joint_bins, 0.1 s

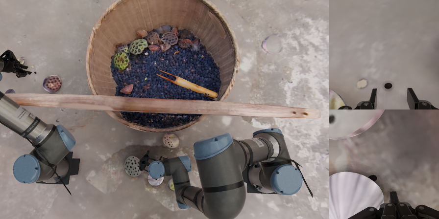R joints 13 -135 -120 -15 90 33, 14 0 22, 0 1 -100, 94 -34 0, 0. L joints -40 -139 -95 -40 69 103, 576 857 69, 22 -29 -93, -79 -62 1, 45. Camera 61 -68 1307, 23 4 -97, 4 -100 -3

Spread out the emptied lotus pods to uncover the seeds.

130 128 129 127 128 130 0 127 127 129 128 128 130 134
